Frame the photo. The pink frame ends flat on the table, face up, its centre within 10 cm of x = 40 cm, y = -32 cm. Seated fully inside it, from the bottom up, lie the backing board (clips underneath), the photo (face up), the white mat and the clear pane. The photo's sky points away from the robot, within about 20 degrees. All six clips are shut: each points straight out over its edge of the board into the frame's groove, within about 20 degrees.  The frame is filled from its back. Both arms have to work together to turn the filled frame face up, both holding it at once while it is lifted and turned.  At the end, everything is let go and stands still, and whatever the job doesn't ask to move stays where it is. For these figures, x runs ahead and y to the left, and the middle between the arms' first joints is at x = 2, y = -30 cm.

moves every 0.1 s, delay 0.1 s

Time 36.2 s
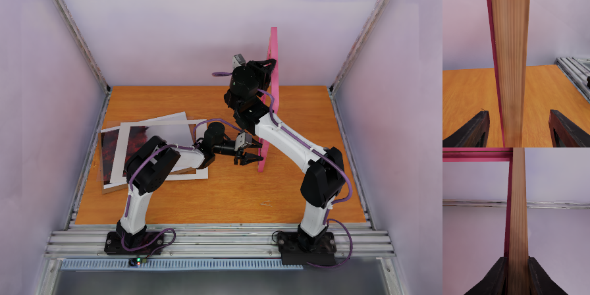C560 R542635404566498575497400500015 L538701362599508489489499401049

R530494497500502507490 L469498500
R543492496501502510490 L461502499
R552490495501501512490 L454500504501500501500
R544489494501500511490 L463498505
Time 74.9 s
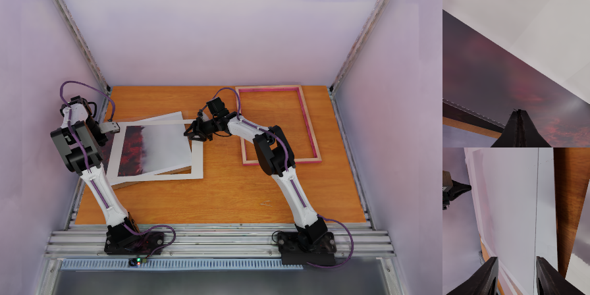C560 R464726399415552497552585502030 L371740392499600501559501420000

R505539508499500483500 L500506497
R505545506497500482500 L499506497
R505539505498500485500 L499506497
R503533505499499486500 L498505497
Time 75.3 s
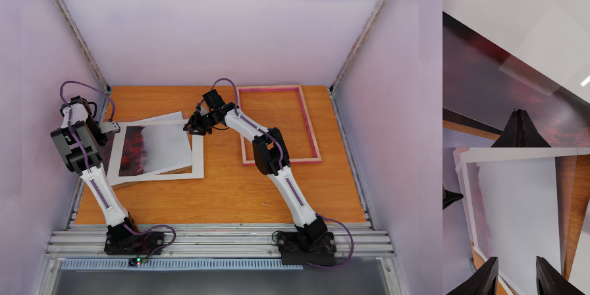C560 R464726403421561499561579503030 L372741392500600501559501420000

R505536501498499484500 L499505498
R504538500497499486500 L499505498
R507544494495499487500 L499505498
R510548489492499488500 L498505497
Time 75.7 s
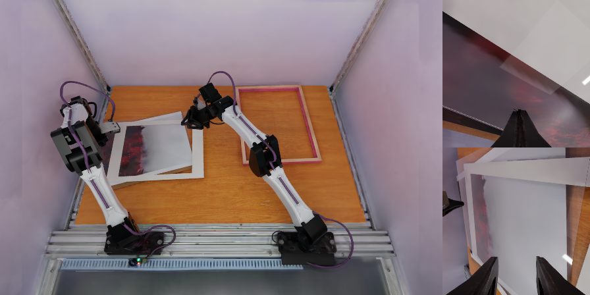C560 R462723407424565502565576506030 L372741392500600501559501420000

R508542493494499490500 L498504497
R505536497497499493500 L498504498
R503533499499499494500 L499504498
R503531499498499495500 L499504498
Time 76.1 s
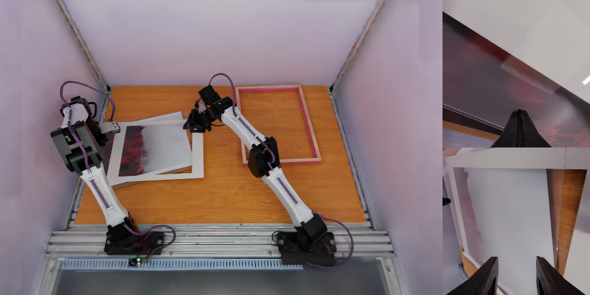C560 R464728405427569499569573503030 L372741392500600501559501420000

R502524498498499496500 L499504498
R501513499 L498505498
L498504497
R498494502 L498504498
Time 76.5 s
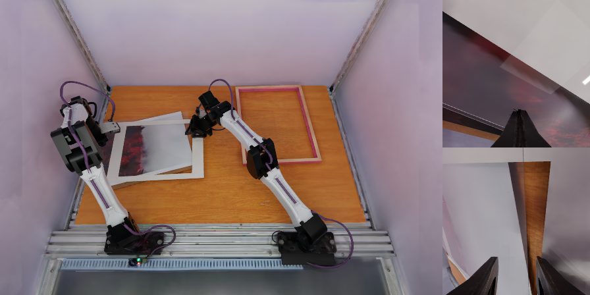C560 R465736404431572497572569502030 L372741392500600501559501420000

R498494502 L499504498
R498495501 L499505498
R498496501 L499504498
R498496501 L498504498
R499496501 L498504498
R499496501 L498504497
R499496501 L499504498
R499496501 L499504498
R499497501501501503500 L499505498
R499497502500501504500 L498504497
R499497501500501504500 L498504497
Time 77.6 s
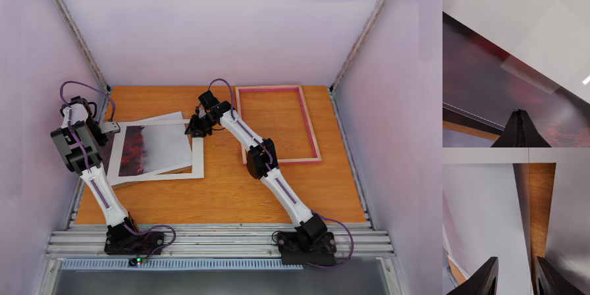C560 R465735404430572497572570503030 L372741392500600501559501420000

L498504498
R502511495496500500500 L499504498
R506521490491500497500 L499504498
R505517491492500498500 L499504498
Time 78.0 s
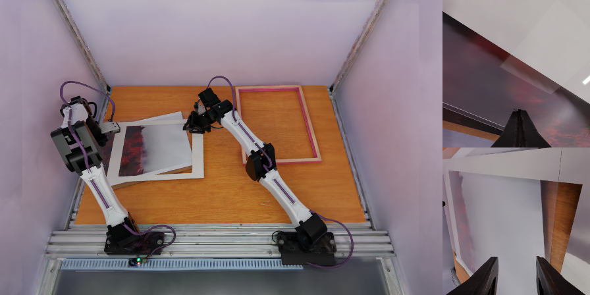C560 R463731406427569502568573507030 L372741392500600501559501420000

R504515493494500498500 L498504498
R502513495495500499500 L498504497
R501506498 L498504498
L499504498
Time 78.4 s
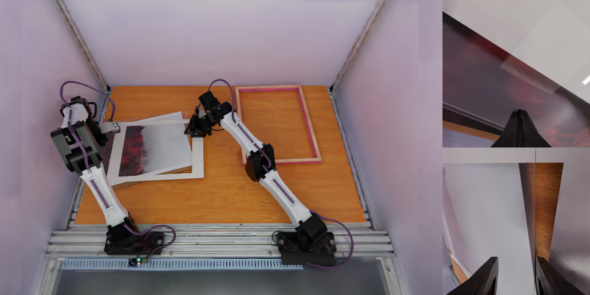C560 R464736404429570497570571503030 L372741392500600501559501420000

R499495502 L499504498
R499495502 L499504498
R499495502 L498504497
R499496502 L498504497
R499496502 L498505497
R499495502 L499504498
R499496502 L499504498
R499496502 L499504498
R499496502 L498504498
R499496503 L498504498
R498495504 L498505498
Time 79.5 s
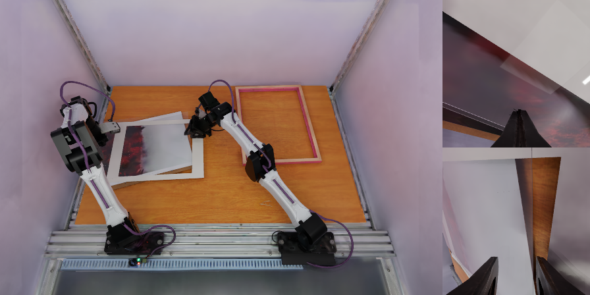C560 R464736404429570496570571502030 L372741392500600501559501420000

R498495505 L499504498
R499494505501501500500 L499504498
R499486506503501501500 L499505498
R501485505503502501500 L498504497
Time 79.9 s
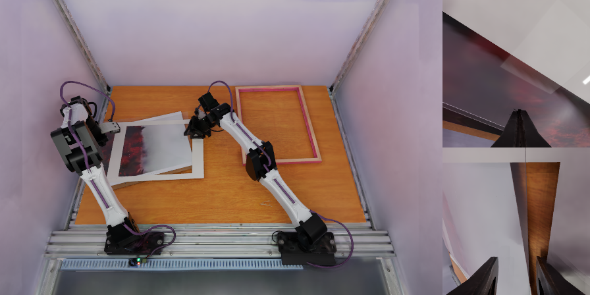C560 R464738404428569496569572502030 L372741392500600501559501420000

R503486503503502501500 L498504497
R505486500503502501500 L498505497
R508492497502502501500 L499504498
R510505494 L499505498
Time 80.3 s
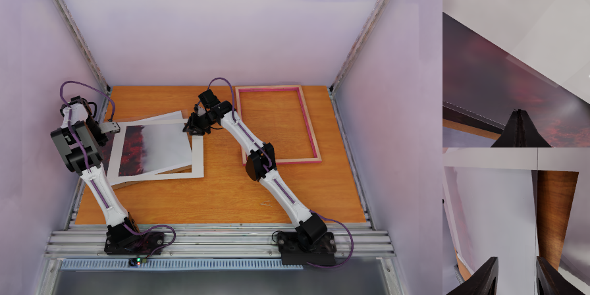C560 R463732405426568499568574504030 L372741392500600501560501420000

R511507492 L499505498
R510506493 L498505497
R509504494502503501500 L498505497
R507502495503503502500 L498505498
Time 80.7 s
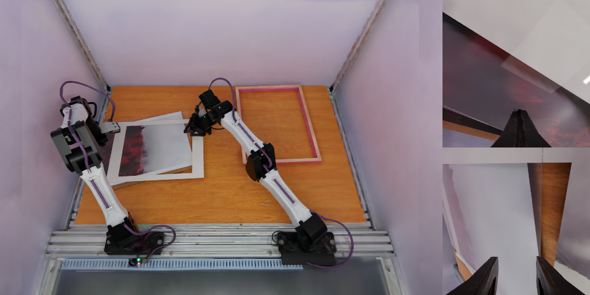C560 R464733404428569497569572502030 L372741392500600501559501420000

R507502496503503502500 L499505498
R506501497504503502500 L499505498
R505500498504503503500 L498504497
R504499499505503503500 L498504497
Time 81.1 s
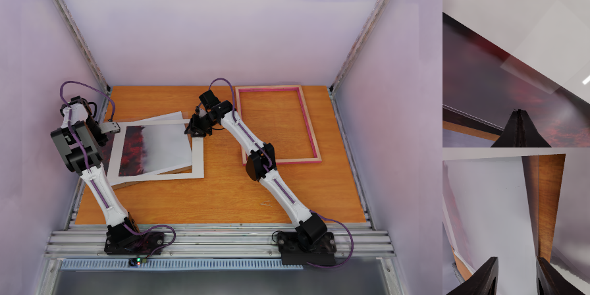C560 R465734403429570496570571502030 L372741392500600501559501420000

R503498500505504504500 L498505497
R502498499505504504500 L499504498
R501496499505504504500 L498504498
R500494499505504504500 L498504498
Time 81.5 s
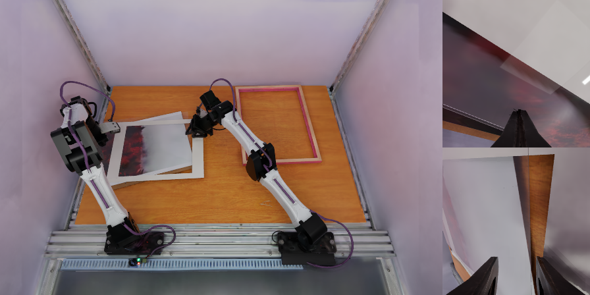C560 R466735403429571495571571502030 L372741392500600501559501420000

R500493499505504505500 L498504498
R500493499505504505500 L498505498
R500493499505504505500 L498504498
R500493499505504505500 L498504498
R497492503502500502500 L498504498
R496491505502501502500 L498504498
R495491507503501503500 L498504498
R494492510503502504500 L498504498
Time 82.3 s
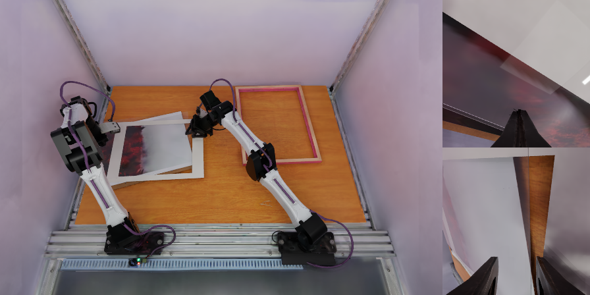C560 R466735404429570496570571502030 L372741392500600501559501420000

R494492511502503504500 L498504498
R493492513501504505500 L498505498
R494495513500505505500 L498504498
R496497512498506505500 L498505498
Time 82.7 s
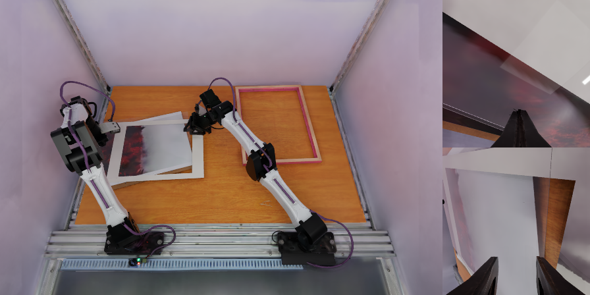C560 R463732407425566500566575506030 L372741392500600501559501420000

R499500510497506505500 L498504498
R500500508498506506500 L498504498
R501499507500506508500 L498504498
R502495505502507509500 L498504498
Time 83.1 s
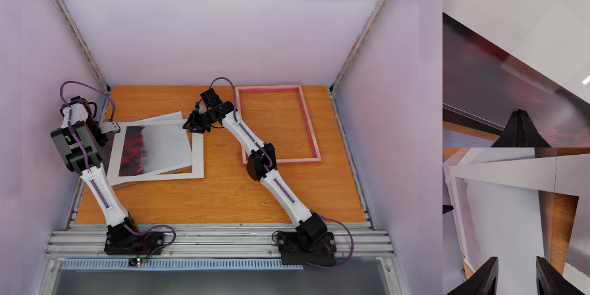C560 R463732409423564501564577503030 L372741392500600501559501420000

R504488502504507511500 L499504498
R506485498505508513500 L498504498
R510485494506509515500 L498504498
R513487489507510515500 L498505497
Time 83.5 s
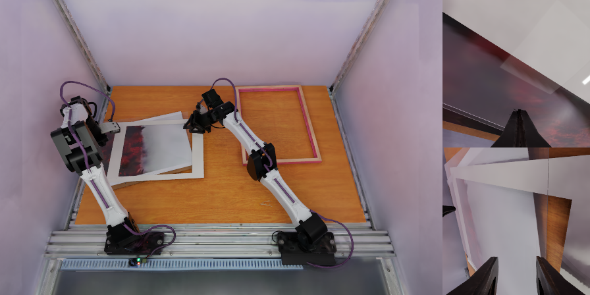C560 R463733410421562500562579501030 L372741392500600501559501420000

R515487483508511516500 L498504498
R517487477508511517500 L498504498
R520487472509511517500 L498504498
R523487469509512518500 L498505498
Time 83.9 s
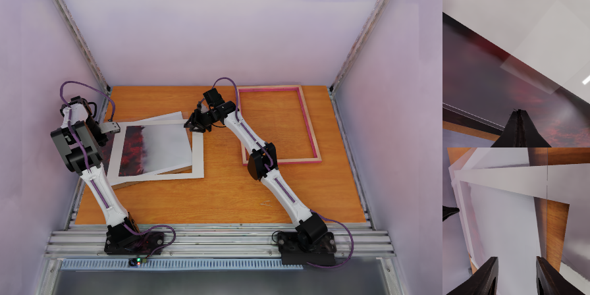C560 R464732410420560501560580500030 L372741392500600501559501420000

R525487467509512518500 L498504498
R526487466509512518500 L498504498
R526487466509512518500 L498504498
R526487466509512518500 L498504498
R526487466509512518500 L498504498
R526487466509512518500 L499504498
R526487466509512518500 L499504498
R526487466509512518500 L498504498
R526487466509512518500 L498505497
R526487466509512518500 L498504497
R526487466509512518500 L498504498
R526487466509512518500 L498504498
R526487466509512518500 L499504498
R526487466509512518500 L498504498
R526487466509512518500 L498504498
R526487466509512518500 L498504497
R497490505502500501500 L498504498
R495487508 L498504498
R496491506 L499504498
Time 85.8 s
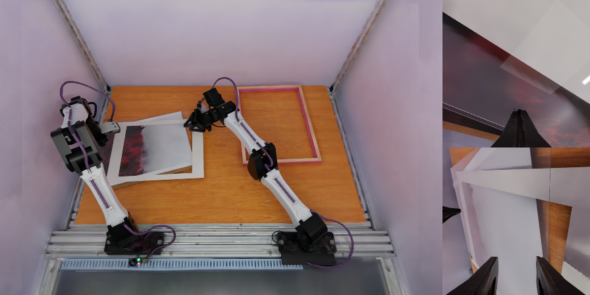C560 R463730411419559502559581501030 L372741392500600501559501420000

R499504501496500497500 L498504497
R507529489491500493500 L498504498
R513552478486500490500 L498505497
R514561477484500489500 L498504498
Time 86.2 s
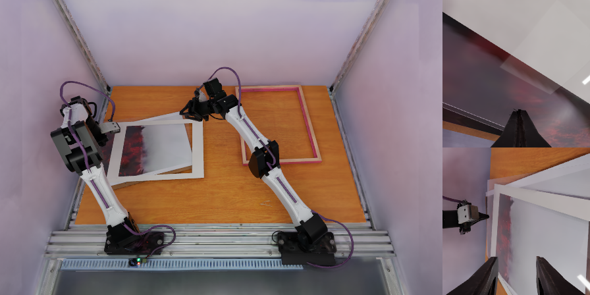C560 R461715415415551509552585511030 L372741392500600501559501420000

R516554474488501490500 L498504498
R515539476496502493500 L498504498
R515537477497502493500 L498504498
R515540479496502493500 L498504498
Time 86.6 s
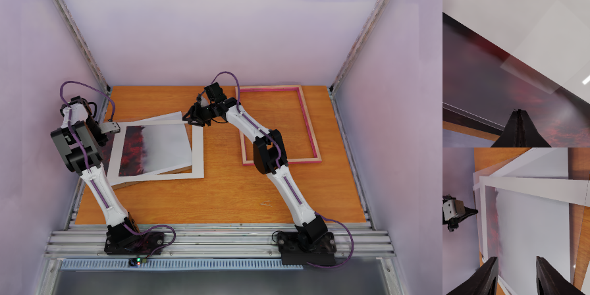C560 R463720412417555507556583507030 L372741392500600501559501420000

R512547479494502492500 L498504498
R511557476492502490500 L498504498
R511561473490502489500 L498504498
R511562472489502489500 L498504498
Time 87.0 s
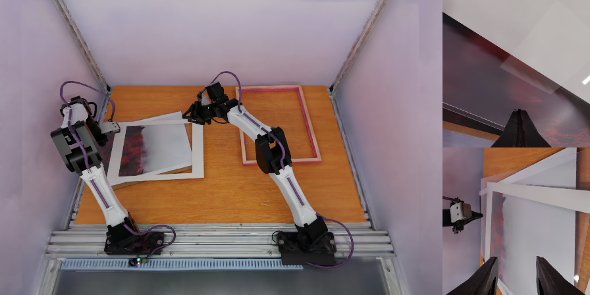C560 R463718413416553512554583511030 L372741392500600501559501420000

R511559472489502489500 L498504498
R513556473490502490500 L498504498
R515554474489502490500 L498504498
R516552474489502490500 L498504498
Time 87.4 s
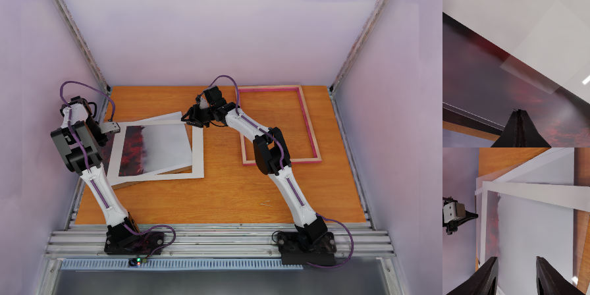C560 R462721411417554513555583512030 L372741392500600501559501420000

R516551475488501490500 L498504498
R516551474488501490500 L498504498
R516552474488501490500 L498504498
R516552474488501490500 L498504498
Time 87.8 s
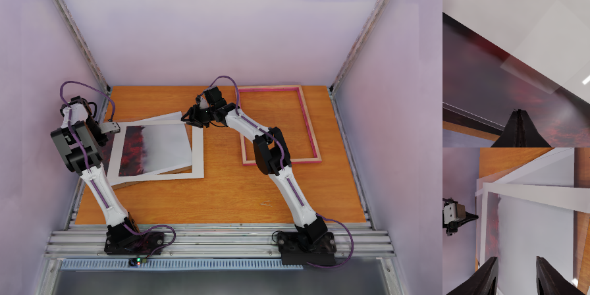C560 R462721412417553514555583512030 L372741392500600501559501420000

R516552474488501490500 L498504498
R515551476488500490500 L498504498
R514550478488500491500 L498504498
R513547481489500492500 L498504498
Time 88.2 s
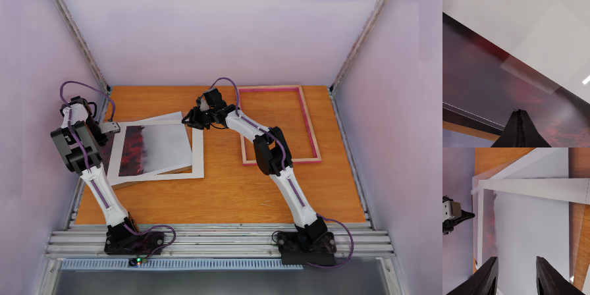C560 R462722410418555514557582511030 L372741392500600501559501420000

R513543483490500493500 L498504498
R511535486491500494500 L498504498
R508525490494500496500 L498504498
R505515494496500497500 L498504498
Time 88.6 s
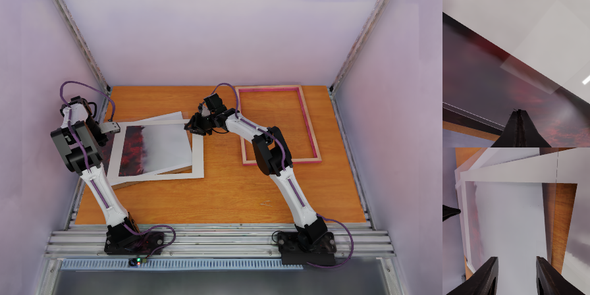C560 R465730406421560511561579506030 L372741392500600501559501420000

R503511496497500498500 L498504498
R502506498 L498504498
R502505498 L498504498
R501505498 L498504498
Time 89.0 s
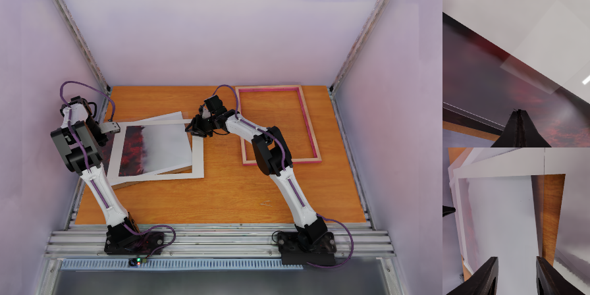C560 R465732405421561510562579504030 L372741392500600501559501420000

R501505498 L498504498
R500503499 L498504498
R500502500 L498504498
R500502500 L498504497
L498504497
L498504498
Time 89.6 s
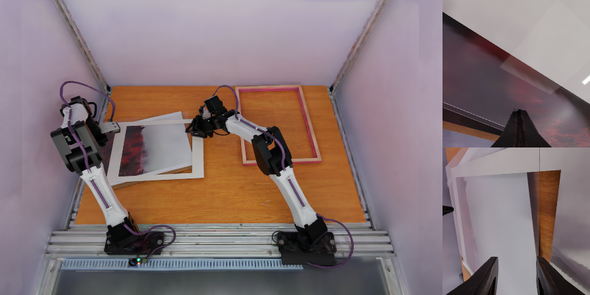C560 R466733405422562509562578503030 L372741392500600501559501420000

R499504500 L498504498
R499507500 L498504498
R499509500 L498504498
R498511501 L498504498
R497513500 L498504498
R496514501 L498504498
R495514500 L498504498
R494515500 L498504498
R493515500 L498504498
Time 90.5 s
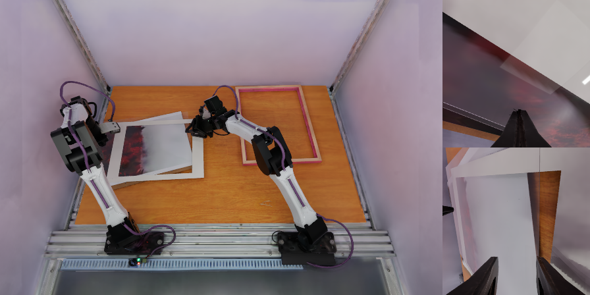C560 R466733405422562509562578503030 L372741392500600501559501420000

R493514500 L498504498
R492512501 L498505498
R492509502 L498504498
R493507503 L498504498
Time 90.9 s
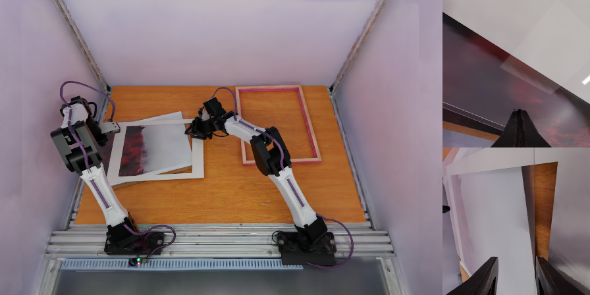C560 R465735404422562508563578502030 L372741392500600501559501420000

R494505504 L498504498
R494504505 L498504498
R494504505 L498504497
R495504505 L498504498
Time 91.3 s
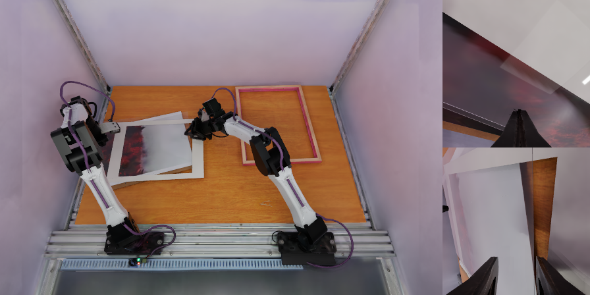C560 R464736404422563508563578502030 L372741392500600501559501420000

R495504504 L498504498
R497502502 L499504498
R498499502 L498504498
R499498501 L498504498
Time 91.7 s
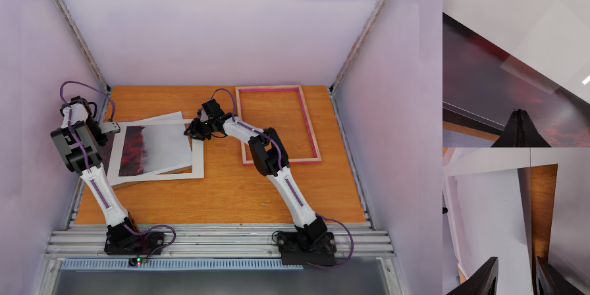C560 R463737404422562508562578503030 L372741392500600501559501420000

R500498501 L498504497
L498504498
L498504498
L498504498
R500497500 L498504498
R500495500 L498504498
R500493500 L498504498
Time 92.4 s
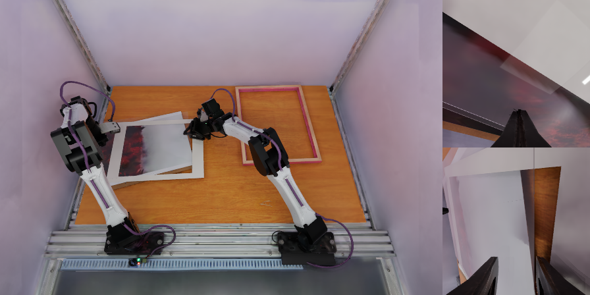C560 R463737405422562509562578503030 L372741392500600501559501420000

R500492500 L498504498
R497491499498499504500 L498504497
R495491499497499508500 L498504498
R493492499497498511500 L498504498
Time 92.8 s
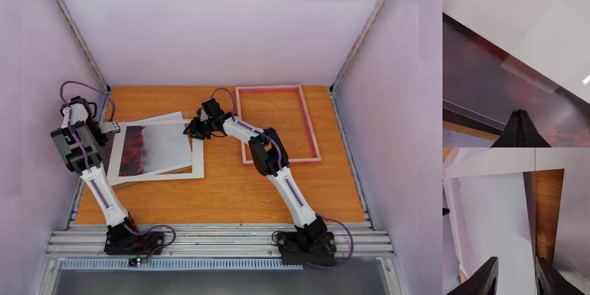C560 R463736405422562509562578502030 L372741392500600501559501420000

R490492498498497515500 L498504498
R488493495498496518500 L498504498
R487494494498495519500 L498505497
R489492494498495516500 L498505497
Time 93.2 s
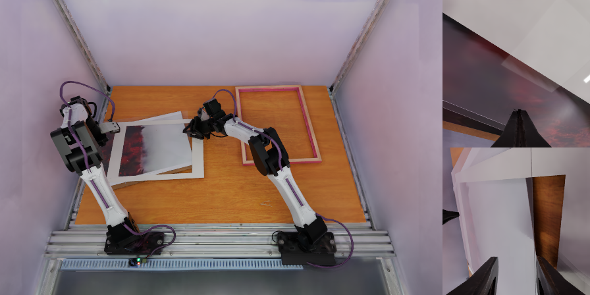C560 R462736406417555510556583500030 L372741392500600501559501420000

R490491493499495512500 L498505497
R492491491499494509500 L499505497
R493491491500494507500 L499505498
R493492490500494507500 L499505497
